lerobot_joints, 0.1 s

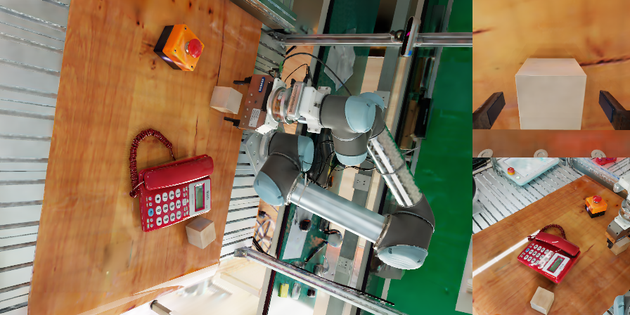R joints -41 -110 130 -111 -90 -32, 312 -117 52, 0 0 -100, -14 -99 0, 95. Camera 1078 -49 643, -81 9 -58, -58 -17 79
{"j1.pos": -40.8, "j2.pos": -110.4, "j3.pos": 130.3, "j4.pos": -110.5, "j5.pos": -89.9, "j6.pos": -32.1, "grip.pos": 88}

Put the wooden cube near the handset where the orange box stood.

{"j1.pos": -40.8, "j2.pos": -110.2, "j3.pos": 130.6, "j4.pos": -111.1, "j5.pos": -89.9, "j6.pos": -32.0, "grip.pos": 89}
